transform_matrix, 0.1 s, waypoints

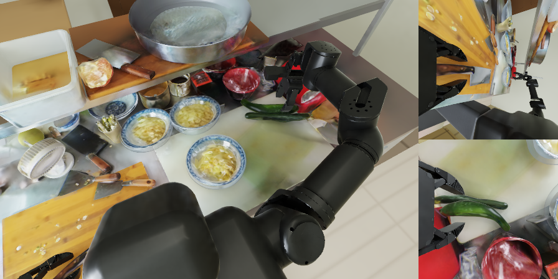R 443 -613 85, 5 9 -99, 93 -38 1, 76. L 220 287 45, 26 -89 -37, -95 -31 8, 52. Camera -20 -46 819, 50 -24 -83, -44 -90 0
right matrix: 0.375 0.926 0.045 0.443 0.921 -0.378 0.093 -0.613 0.103 0.007 -0.995 0.085; gripper: 0.076
left matrix: 0.188 -0.947 0.260 0.220 -0.329 -0.310 -0.892 0.287 0.926 0.083 -0.370 0.045; gripper: 0.052

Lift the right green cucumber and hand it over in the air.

right matrix: 0.368 0.929 0.040 0.442 0.924 -0.370 0.096 -0.613 0.104 0.002 -0.995 0.057; gripper: 0.072
left matrix: 0.188 -0.947 0.260 0.218 -0.334 -0.311 -0.890 0.296 0.924 0.080 -0.374 0.081
